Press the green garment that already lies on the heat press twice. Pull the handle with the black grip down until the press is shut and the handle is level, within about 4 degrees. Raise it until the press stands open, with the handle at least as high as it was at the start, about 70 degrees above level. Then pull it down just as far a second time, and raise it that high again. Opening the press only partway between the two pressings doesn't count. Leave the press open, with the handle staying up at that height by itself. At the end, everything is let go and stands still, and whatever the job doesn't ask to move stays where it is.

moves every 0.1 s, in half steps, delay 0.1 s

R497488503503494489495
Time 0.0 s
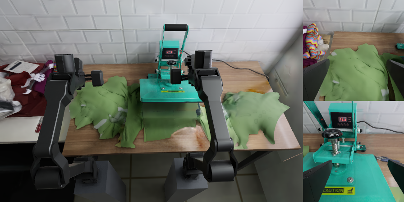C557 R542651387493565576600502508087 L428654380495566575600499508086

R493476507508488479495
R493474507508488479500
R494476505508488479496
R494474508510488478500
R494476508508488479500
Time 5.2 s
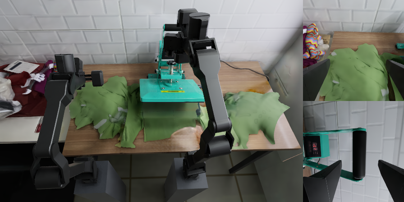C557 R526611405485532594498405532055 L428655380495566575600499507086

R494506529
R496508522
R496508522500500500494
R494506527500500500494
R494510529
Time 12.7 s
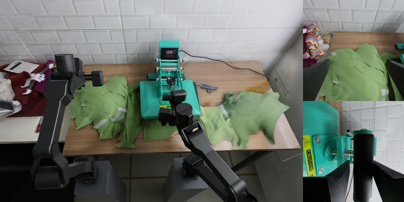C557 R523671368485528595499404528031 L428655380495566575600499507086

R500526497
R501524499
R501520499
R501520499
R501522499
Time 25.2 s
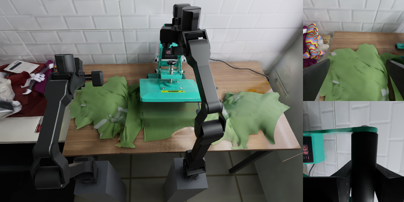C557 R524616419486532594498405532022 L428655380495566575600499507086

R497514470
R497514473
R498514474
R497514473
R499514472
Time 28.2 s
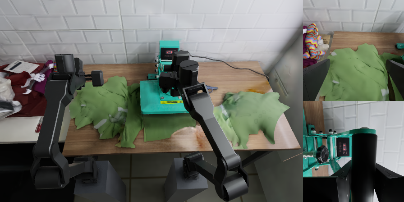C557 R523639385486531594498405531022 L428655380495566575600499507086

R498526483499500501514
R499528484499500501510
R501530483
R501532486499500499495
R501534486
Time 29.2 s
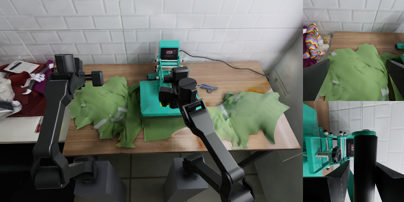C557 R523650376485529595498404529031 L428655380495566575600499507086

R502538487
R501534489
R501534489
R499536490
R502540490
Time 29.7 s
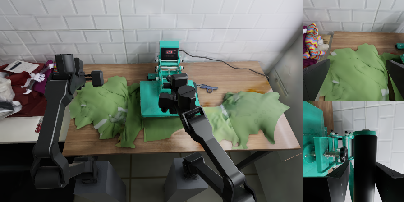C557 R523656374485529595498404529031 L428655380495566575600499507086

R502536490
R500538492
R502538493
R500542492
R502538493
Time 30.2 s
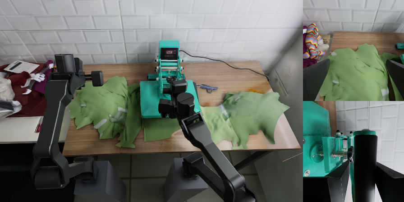C557 R523662372485528595499404528031 L428655380495566575600499507086

R502538493
R502542493
R500542494
R500540494
R502538496
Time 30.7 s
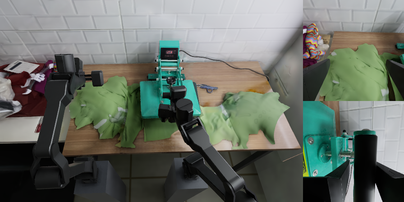C557 R523669370485528595499404528031 L428655380495566575600499507086

R502538496494500497500
R502536496494500497500
R502532496
R503532497
R500530497
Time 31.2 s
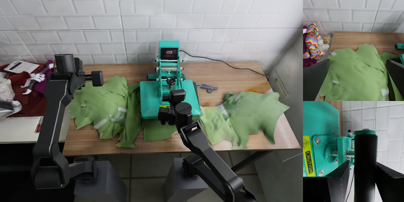C557 R523674370484528595499404528031 L428655380495566575600499507086

R501526499
R501526499
R503526497
R501526499
R501526499
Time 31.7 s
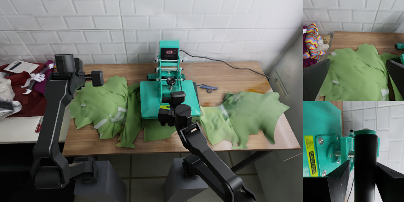C557 R523676369484528595499404528031 L428655380495566575600499507086

R501526499
R503526497
R503528497494500497500
R501526499
R503528497494502497500
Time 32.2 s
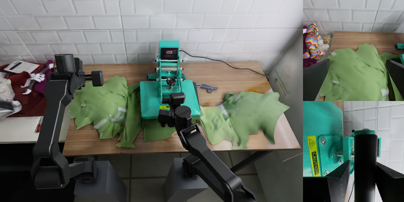C557 R523678369484527595499404527031 L428655380495566575600499507086

R502526496
R501526499
R501528499
R503524497
R503518497
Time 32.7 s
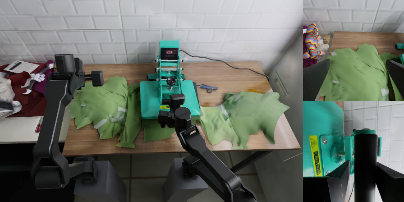C557 R523679369485526595499404526031 L428655380495566575600499507086

R501516499
R500518497493500498500
R500516497
R503516497
R501512499
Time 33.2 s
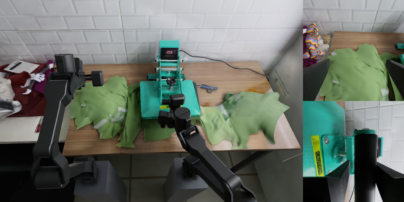C557 R523680369485527595499404527031 L428655380495566575600499507086

R501512499
R501510499
R501508499
R501508499
R501508499
R501508499
R501508499
R501506499
R501508499
R500506500
R500506500
R501506499
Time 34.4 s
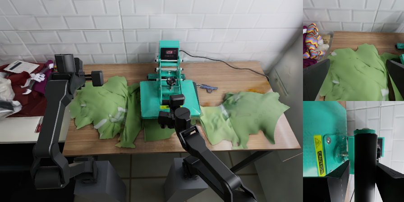C557 R523681369485528595499404528031 L428655380495566575600499507086

R500504500
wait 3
R500496500
R501492499
R500482497
R500472497
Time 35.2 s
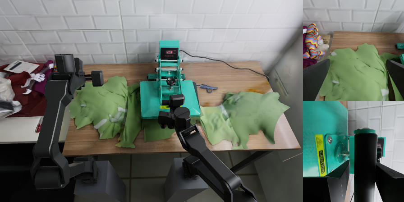C557 R523681369485530594498405530031 L428655380495566575600499507086

R500468500
R500464500
R500462500
R497462500
R499462501
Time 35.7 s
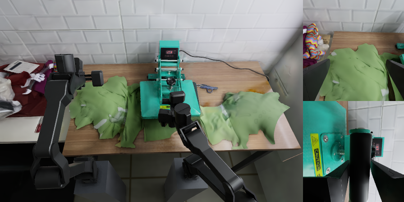C557 R524676369486533593497406533031 L428655380495566575600499507086

R500458503
R499458501
R499462501
R500462503
R500458503
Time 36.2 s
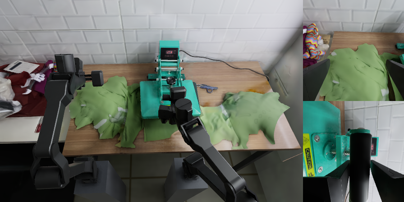C557 R524669369486533593497406533031 L428655380495566575600499507086

R498458504
R501460504
R500460506
R498460507
R500456506
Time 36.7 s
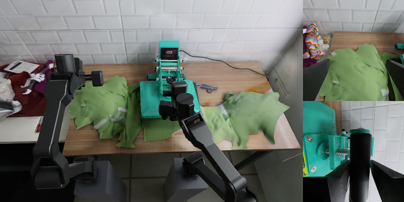C557 R524663370486534593497406533031 L428655380495566575600499507086

R500458506
R498458507506498503500
R501458507
R502456509
R500458508
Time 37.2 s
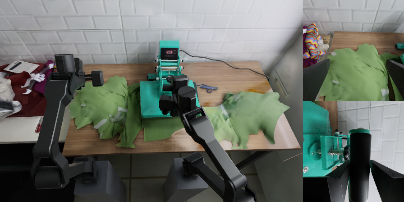C557 R524655372485534593497406533032 L428655380495566575600499507086

R500460508
R501458510
R499458511
R499460511
R499460511
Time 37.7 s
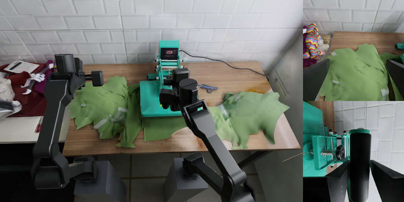C557 R524649375485533593497406533032 L428655380495566575600499507086

R501460513
R501458513
R501460513
R499464514504500502488
R500462518504502502488
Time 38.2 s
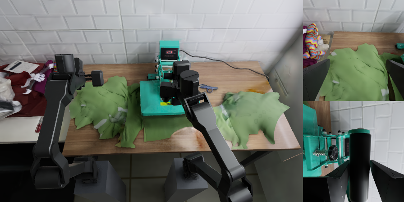C557 R524643378485534593497406534026 L428655380495566575600499507086

R500462518504500502494
R501462516504500502495
R499464517504500502495
R500462518506500500505
R500462521
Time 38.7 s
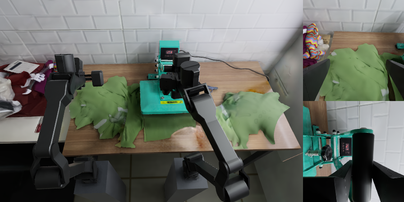C557 R524637383485534593498406534024 L428655380495566575600499507086

R500464518
R500466518
R499466520
R498466521
R500468518
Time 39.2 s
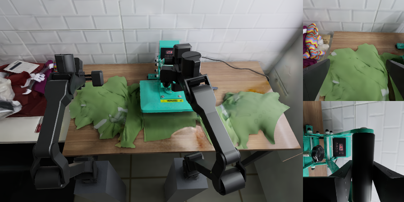C557 R524632388485533593497406533024 L428655380495566575600499507086

R499468520
R500470521
R499468523
R499470523
R499470523
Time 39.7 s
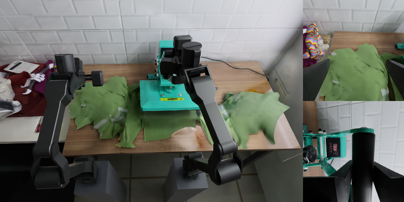C557 R524628393485533593498406533024 L428655380495566575600499507086

R499470523
R499470523
R499474523
R500472521
R500472524
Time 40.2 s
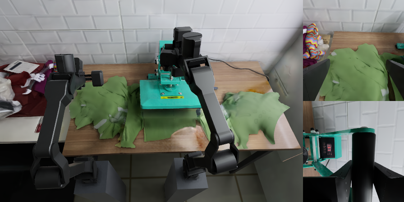C557 R524624400485533593498406533023 L428655380495566575600499507086

R500470524
R500476524
R500474524
R499476525
R497476527
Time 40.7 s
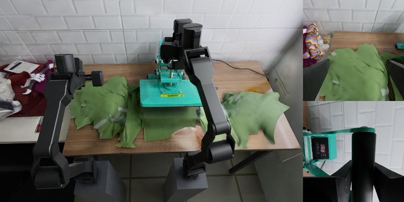C557 R524621406485533593498406533023 L428655380495566575600499507086

R499478523
R500476524
R499478525
R499478528
R499480525
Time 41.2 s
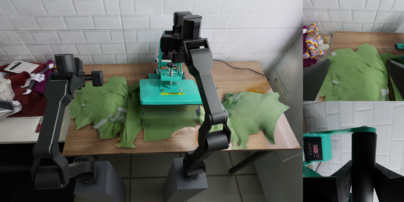C557 R524618413485533593498406533022 L428655380495566575600499507086

R499480525
R500480527
R497480527
R497480524
R499484517
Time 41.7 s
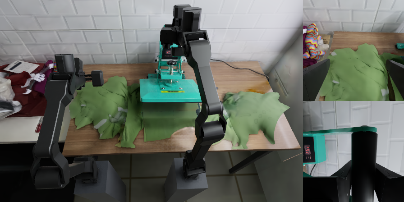C557 R524616419485533593498406533022 L428655380495566575600499507086

R499486514
R498488510
R498488504
R500490503503500500535
R500490500503500500535
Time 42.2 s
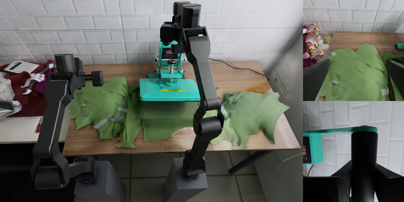C557 R524615422485533593498406533027 L428655380495566575600499507086

R499490499503500503523
R500492497
R499492499
R499494499
R501496499
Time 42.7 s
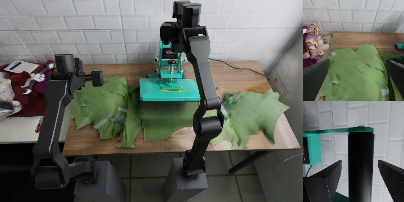C557 R524614422485532594499405532056 L428655380495566575600499507086

hold
R503498489500500500530
R501494477500500500530
R506490471501500499518
R506492473
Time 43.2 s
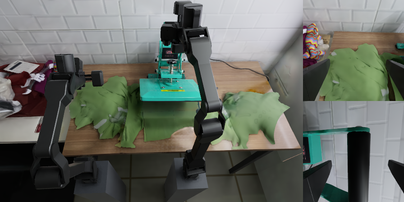C557 R524613419485531594499405532088 L428655380495566575600499507086

R502496485
R502496485
R504498483
R505492479
R504494480
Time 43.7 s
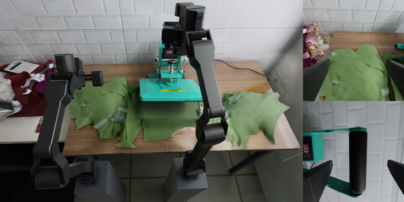C557 R525611415485531594499405531086 L428655380495566575600499507086

R504496483
R504498486
R501496489
R502494490
R503496489
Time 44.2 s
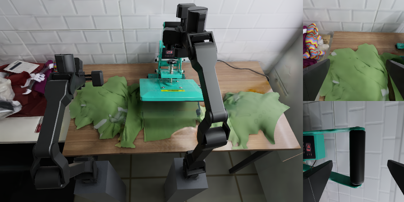C557 R526610411485531594499405531086 L428655380495566575600499507086

R502498490
R502498490
R502496490
R502496490
R503498492
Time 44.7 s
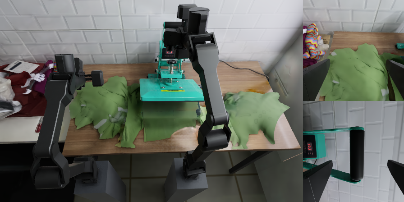C557 R526609408485531594499405531086 L428655380495566575600499507086

R503496492
R502496490
R502498490
R500496492
R502498490
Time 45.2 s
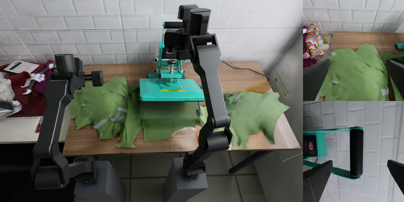C557 R527609406485531594499405531086 L428655380495566575600499507086

R502498493
R500498497
hold
hold
hold
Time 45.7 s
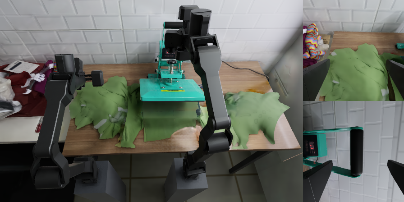C557 R527609405485531594499405531086 L428655380495566575600499507086

hold
hold
hold
hold
hold
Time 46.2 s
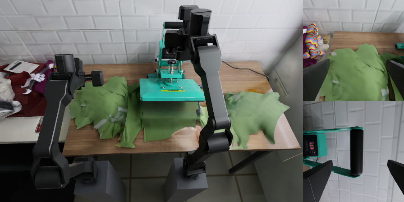C557 R527609405485531594499405531086 L428655380495566575600499507086

hold
hold
hold
hold
hold
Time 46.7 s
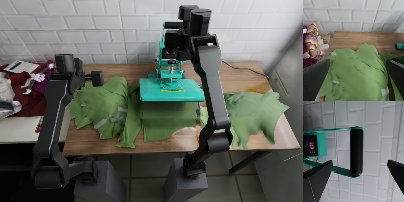C557 R527609405485531594499405531086 L428655380495566575600499507086

done
